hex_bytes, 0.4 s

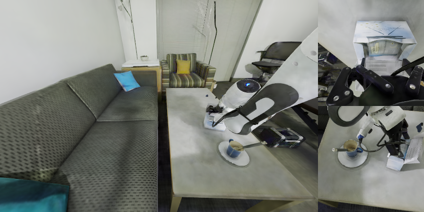R 390 425 540, 16 83 54, -96 0 29, 88. Camera 521, -1 54 84, 100 2 0

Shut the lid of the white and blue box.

75F7C36727D08BF7DD009
